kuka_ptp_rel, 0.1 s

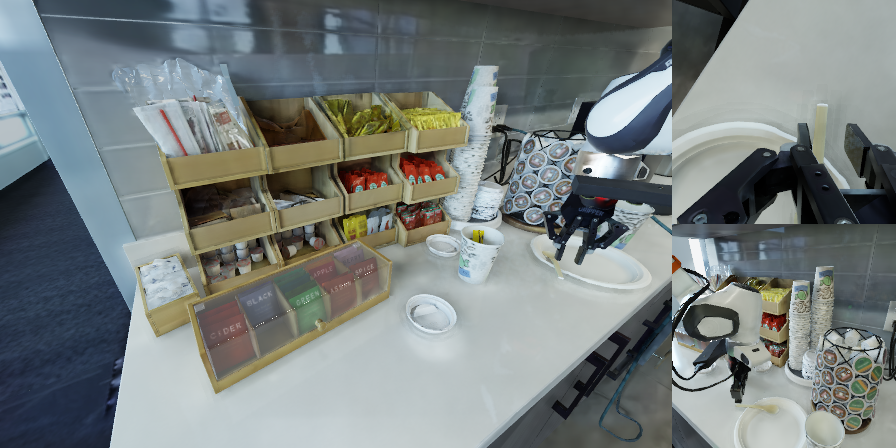R joints -7 2 -26 -145 12 139 28, 364 -213 72, -5 16 -99, 95 32 0, 32. Camera 378 476 418, 63 -62 -47, -71 -71 -2

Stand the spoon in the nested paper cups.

PTP_REL {A1 0.03, A2 0.77, A3 0.19, A4 -0.07, A5 0.79, A6 0.70, A7 -0.55}
GRIP(31.9)
